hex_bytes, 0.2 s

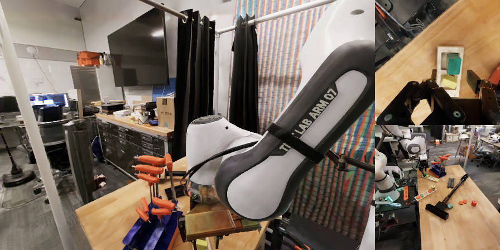R 39 405 313, 2 100 0, -99 2 -13, 48. Camera 474, -1 24 97, 100 2 0

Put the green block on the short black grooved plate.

7FF805803800800800643
